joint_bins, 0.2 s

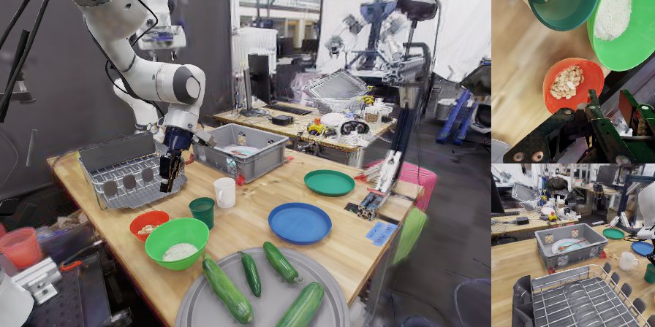R joints -37 30 57 -123 -27 104 -104, 392 110 151, -48 -24 -84, -49 -72 48, 28. Camera 235 -523 502, 51 75 -43, 81 -58 -5

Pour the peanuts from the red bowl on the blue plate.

144 156 128 151 125 106 85 80
